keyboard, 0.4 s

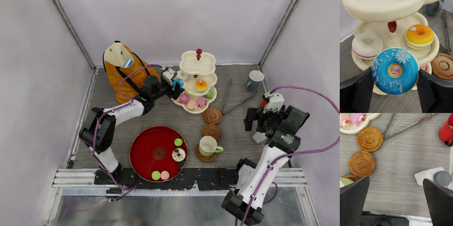R 337 709 371, -7 58 82, 100 0 8, 86. L 12 756 604, 75 18 64, 65 -1 -76, 63. Camera 963, -4 86 50, 100 4 0

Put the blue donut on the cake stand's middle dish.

L> a1 x7
